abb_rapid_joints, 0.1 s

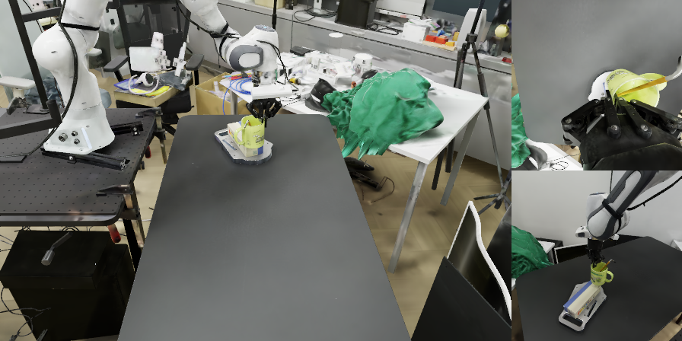R joints -7 33 16 -116 -16 148 -77, 587 104 166, 0 0 -100, -99 -14 0, 6. Camera 517 -1199 876, 3 82 -58, 100 -3 0
MoveAbsJ [-6.9,33.4,16.4,-116.2,-16.1,147.9,-77.5], vmax, fine, tool0;
g_MoveTo 5.8;

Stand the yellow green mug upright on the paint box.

MoveAbsJ [-2.8,30.3,15.5,-118.4,-13.9,147.1,-65.6], vmax, fine, tool0;
g_MoveTo 0.0;
